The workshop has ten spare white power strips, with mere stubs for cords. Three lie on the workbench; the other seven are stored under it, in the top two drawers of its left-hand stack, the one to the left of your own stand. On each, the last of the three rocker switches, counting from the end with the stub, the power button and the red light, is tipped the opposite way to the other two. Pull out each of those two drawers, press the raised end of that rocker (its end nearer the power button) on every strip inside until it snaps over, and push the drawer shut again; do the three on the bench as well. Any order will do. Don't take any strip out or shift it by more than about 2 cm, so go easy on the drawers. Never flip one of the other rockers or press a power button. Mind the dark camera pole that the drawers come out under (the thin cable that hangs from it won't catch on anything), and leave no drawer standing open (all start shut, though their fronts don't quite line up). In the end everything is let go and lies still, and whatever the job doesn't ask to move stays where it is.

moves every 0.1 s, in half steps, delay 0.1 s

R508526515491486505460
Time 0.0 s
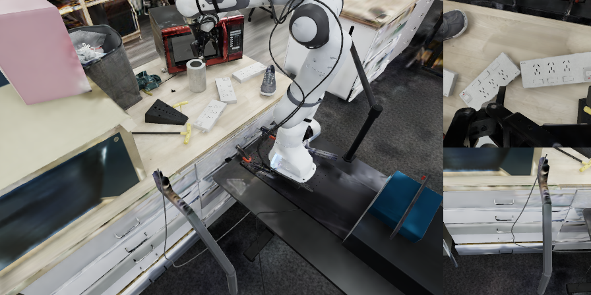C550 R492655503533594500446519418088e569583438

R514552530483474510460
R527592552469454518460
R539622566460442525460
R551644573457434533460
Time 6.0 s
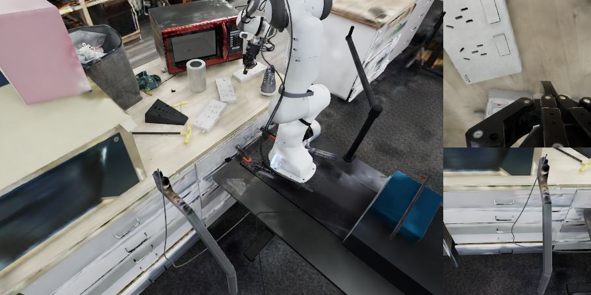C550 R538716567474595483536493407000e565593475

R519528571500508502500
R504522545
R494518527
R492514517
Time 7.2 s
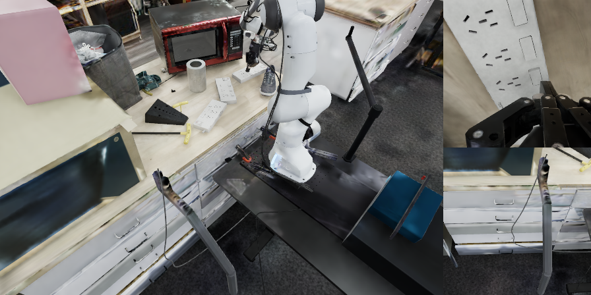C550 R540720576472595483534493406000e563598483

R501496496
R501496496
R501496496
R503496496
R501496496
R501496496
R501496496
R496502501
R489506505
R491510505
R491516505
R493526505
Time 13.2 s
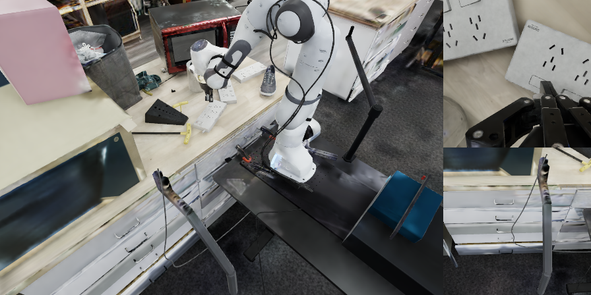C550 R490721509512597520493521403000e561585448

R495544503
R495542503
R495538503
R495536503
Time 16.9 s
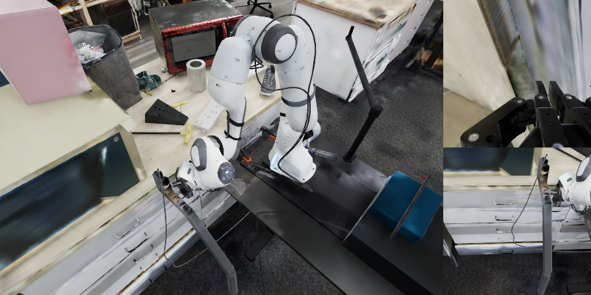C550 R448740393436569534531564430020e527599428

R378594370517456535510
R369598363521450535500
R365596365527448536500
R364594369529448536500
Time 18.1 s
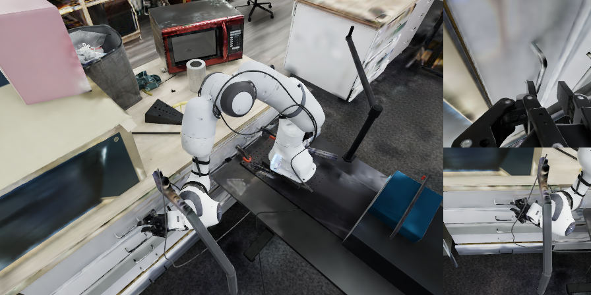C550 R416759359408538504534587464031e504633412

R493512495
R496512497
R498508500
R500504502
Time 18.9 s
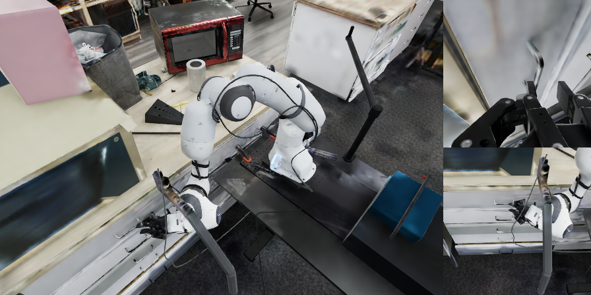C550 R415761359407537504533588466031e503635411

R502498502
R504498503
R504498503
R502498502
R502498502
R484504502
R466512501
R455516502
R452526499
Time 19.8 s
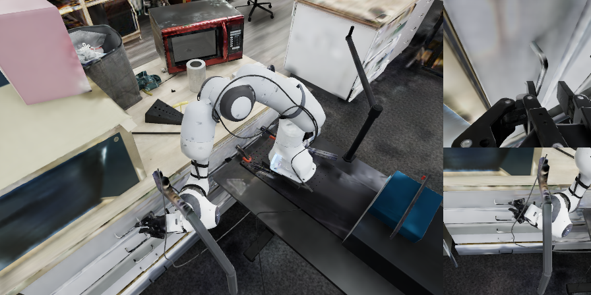C550 R412760359407536505532588466031e503636411

R460530499
R466532495
R478528495499498496470
R485524494498498498470
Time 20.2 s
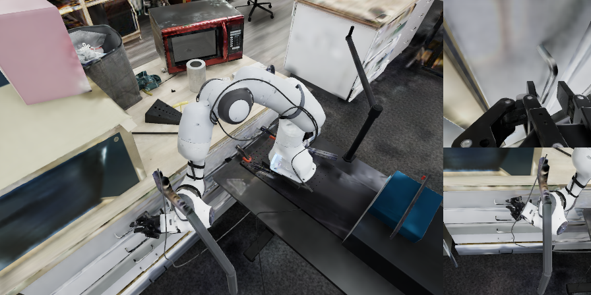C550 R408762360407536506532588466028e502638411

R491520495498496498473
R493518495498496498482
R490512497500496500491
R490510497500498500492
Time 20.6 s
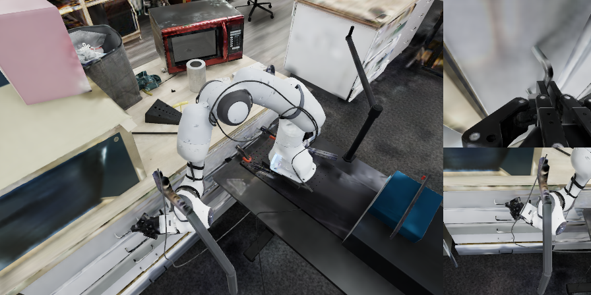C550 R408763359407537506532588465009e502639411

R490510497500498500492
R490510497500498500492
R490510497
R490510497
R490510497
R490510497
R500510486498496500492
R511510475
R533510452498492502492
R554510429498490502492
R582510400495486503492
R608510371495484505492
R627510352493480505492
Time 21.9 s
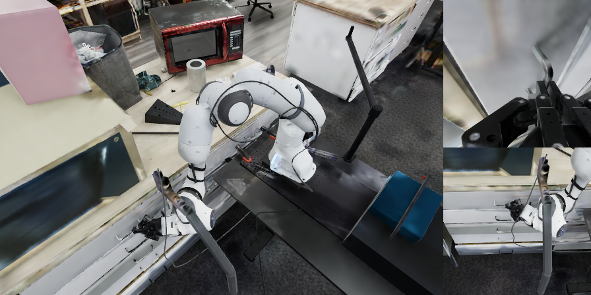C550 R412763355406535505531589466008e503640408

R637510341491476505492
R639510339489474505492
R634510343489474507492
R620510359489476507492
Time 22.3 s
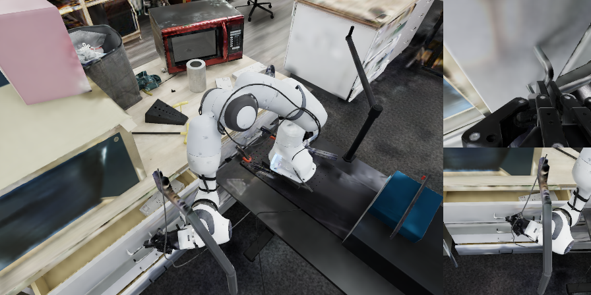C550 R428763338405531497531590469008e506640401

R606510373491478507492
R582510398491480507492
R562510418491484505492
R538510445492488503492
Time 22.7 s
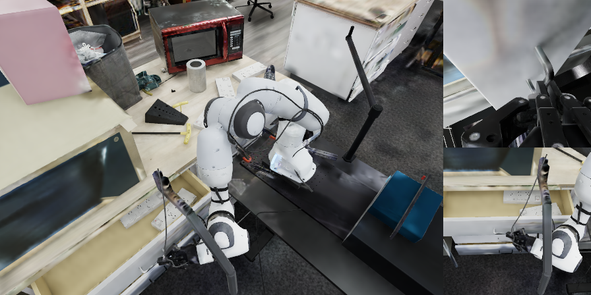C550 R442763324405528488530591470008e509641394

R519510464492492501492
R507510477492494501492
R502510482494494501492
R500510482494494501492
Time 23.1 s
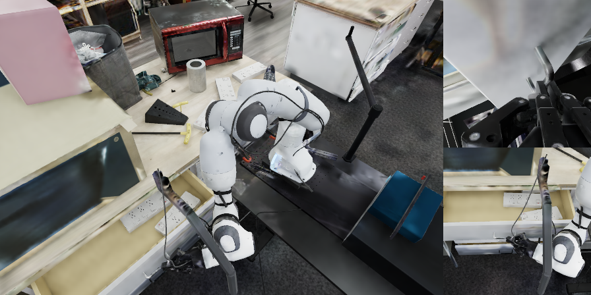C550 R444763321405527487530591470008e510642393

R500510482494494501492
R500510482494494501492
R500510482494494501492
R500510482494494499492
R500510482494494499492
R500510482494494499492
R500510482494494499492
R500510482494494499492
R500510482494494499522
R500510482494494499522
R502510484494496499521
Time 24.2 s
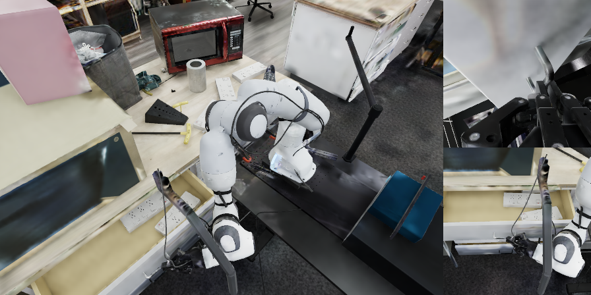C550 R444763320405526485530591470018e510642393

R503510490494498499512
R503508494
R503504496
hold
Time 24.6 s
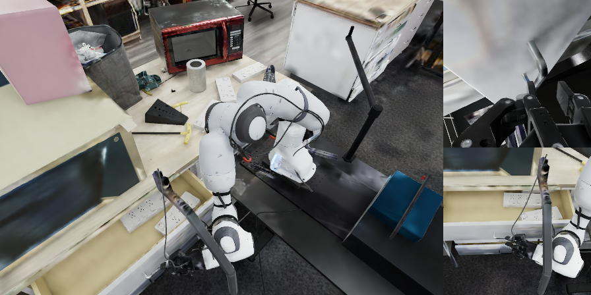C550 R444764319405526484530590468030e510644392

hold
hold
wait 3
R533490513
R562484522504498501500
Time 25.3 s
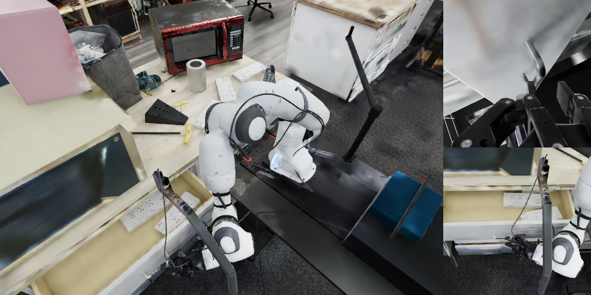C550 R444764319405527484530590468030e510643393

R592474567522488489500
R608460612539480479500
R611424634557468465470
R608390644568462457470
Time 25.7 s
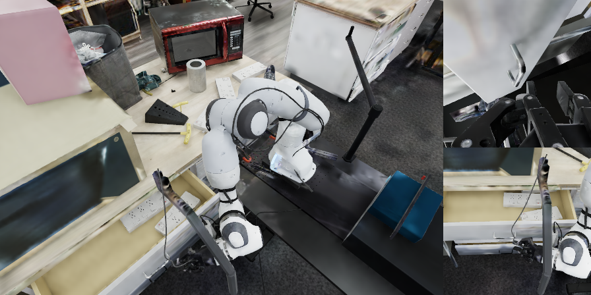C550 R458766325410538479542589482027e513633397

R597362636571454455473
R589346629570450457482
R575352629562446460491
R565364632556446461500
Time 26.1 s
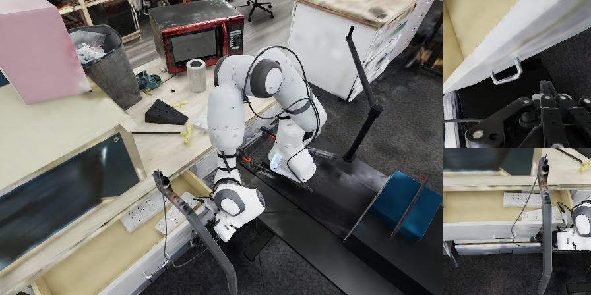C550 R470751340431568477564573523000e522609412

R544390651548442462500
R527412669542440461500
R513450685530436460500
R506482693520436458500
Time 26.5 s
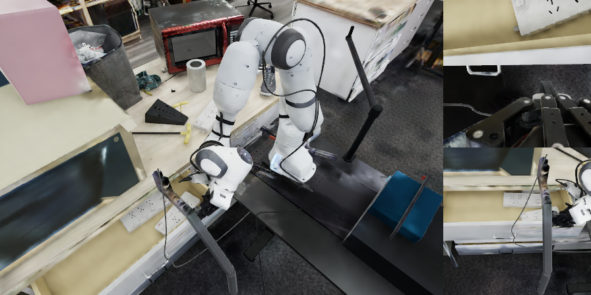C550 R476737362457586475565550558000e534595425

R506542650509446463500
R500594603502454468500
R501616538499468476500
R505622493494478481500
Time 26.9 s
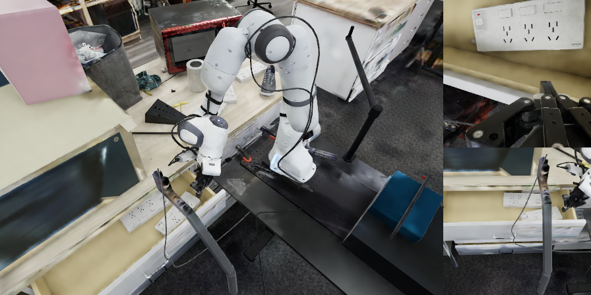C550 R476743385478593472557536574000e528598434

R507590467494486487500
R503552462495492495500
R496520469
R493502477499496506500
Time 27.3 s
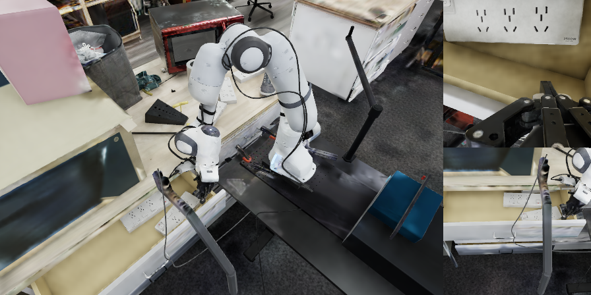C550 R479755382486594469557533575000e517607437

R499496478499496506500
R505496476
R514496468
R523496463498496500500
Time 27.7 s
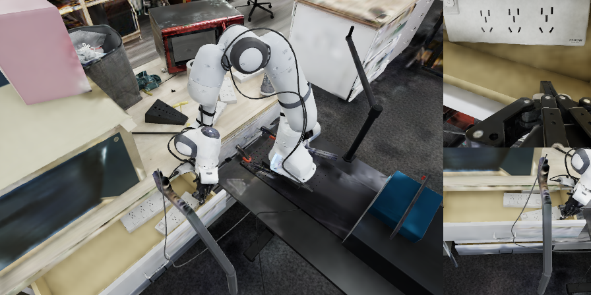C550 R479755380485594468556534576000e517607436

R539498449498494498500
R553498439497494494500
R569498423495492491500
R583498408495492489500
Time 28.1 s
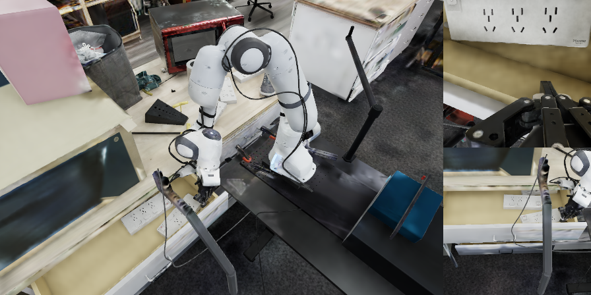C550 R482755376487594468555534576000e517607434

R594498400495492491500
R597498396495492491500
R597498396497494494500
R594498402497498495500
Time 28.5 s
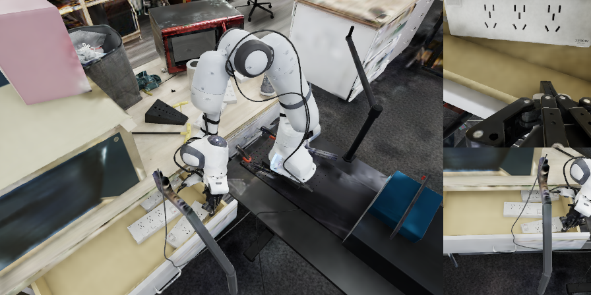C550 R493754364493593465553534578000e517607430

R582500414
R571500427
R554502447
R540502461
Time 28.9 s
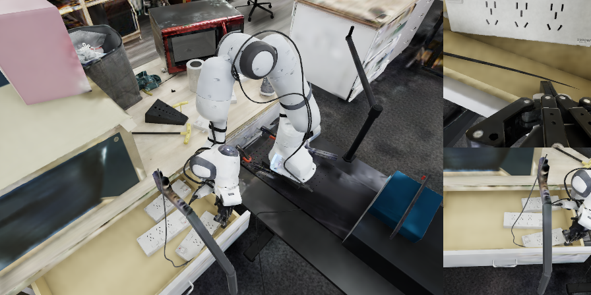C550 R504754353495593463552534578000e518607426

R523504479
R512504489
R498480502
R490454511501504504500
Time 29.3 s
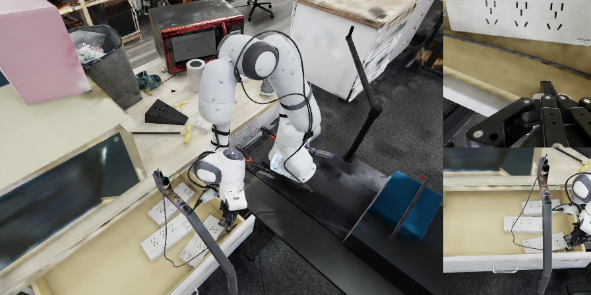C550 R506754350495593463552534578000e519606424

R488436515
R483420518499500508500
R483434518501500510500
R488452516503502510500
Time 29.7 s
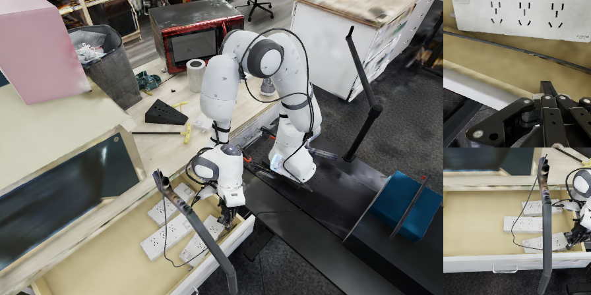C550 R505747351496592461553535577000e523603424

R494472515503502506500
R498484514503502505500
R501490510
R499492508
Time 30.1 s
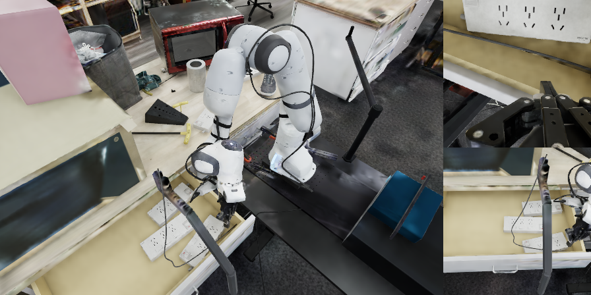C550 R504744352495592462553535577000e527600424

R499490508
R497492506
R495494503
R496498501
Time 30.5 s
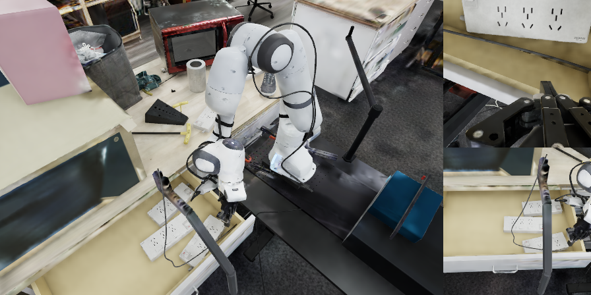C550 R505743352493592462553535577000e528599424

hold
R498504500
R500506500
R500506500
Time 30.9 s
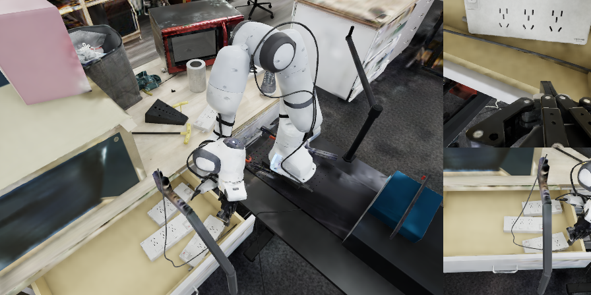C550 R504743353493592463553535577000e529598424

R498506500
R498504500
R498504498
R500504498
R500504498
R469514492498510500500
R437522485496520499500
R390538477492534497500
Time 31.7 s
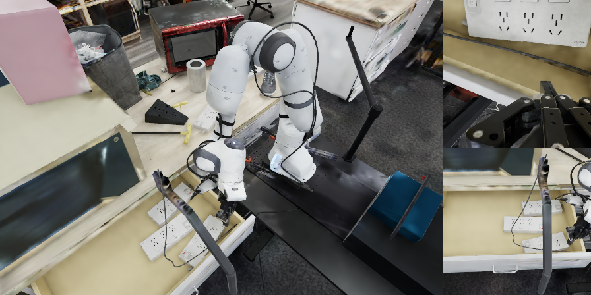C550 R501744353490593463555536575000e527600424

R355550470486544496500
R331560467482552496500e385598545
R322566462478556495500
R321566453473558494500
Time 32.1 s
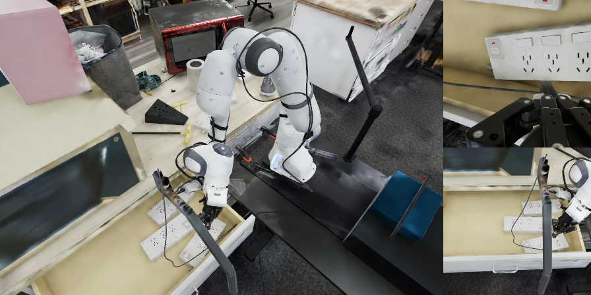C550 R476750351477590464572541556000e516609430

R320562443466560495500
R321550437462560499500
R323542438458560500500
R346530445462552501500
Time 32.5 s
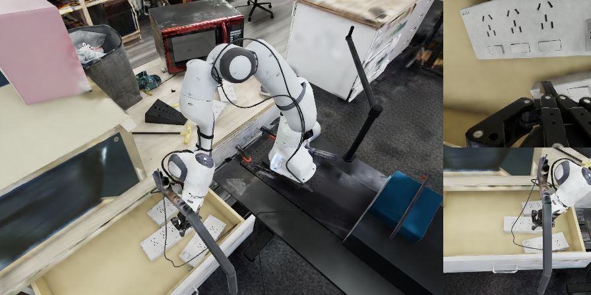C550 R454756347466586461583547531000e505623437

R369524452464544501500
R414516462474530500500e464594542
R450508469482518502500
R473500476486510500500
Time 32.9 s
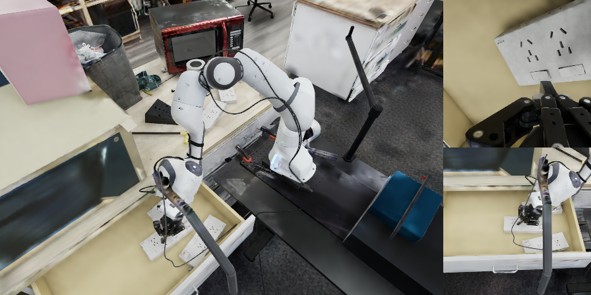C550 R440760343459581458586550512000e499636444

R484496484490506501500
R485492488492504501500
R485492492494504501500
R489494494494504501500
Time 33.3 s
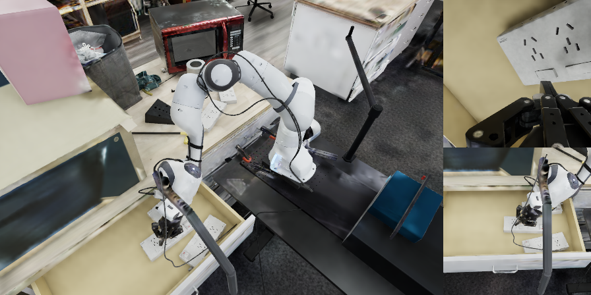C550 R439760342458580457586550509000e498639445

R492498497
hold
hold
hold
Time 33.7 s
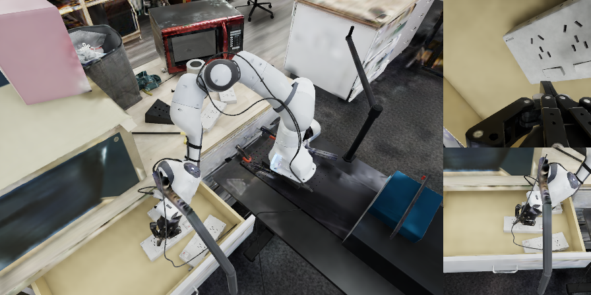C550 R437759341457579456586551507000e497640446

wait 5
R503504494
R506508487
R506512487
R506516489
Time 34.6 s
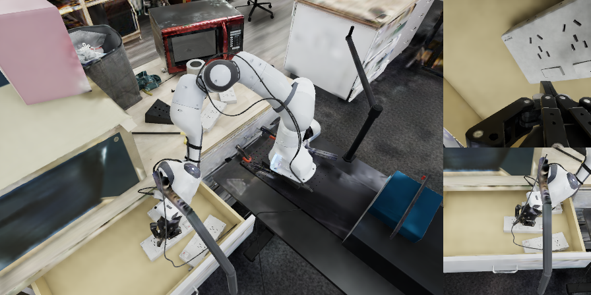C550 R438760340457579455586551507000e497641446

R505524493
R503530494
R501534494
R499536494
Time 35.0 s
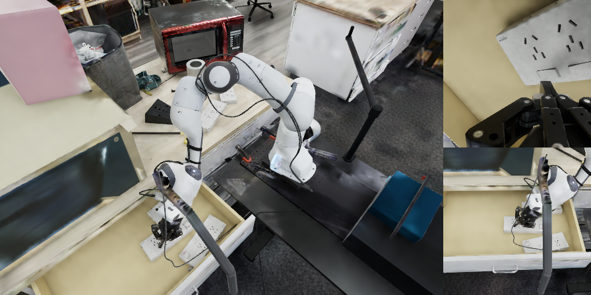C550 R439763340457579456586551507000e497643446

R499534494
R499532494
R499530494
R499528496
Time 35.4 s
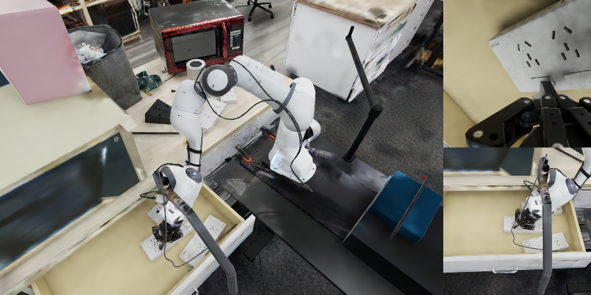C550 R438766340457579455586551507000e496646446

R501528496
R503534496
R504534499
R504536499
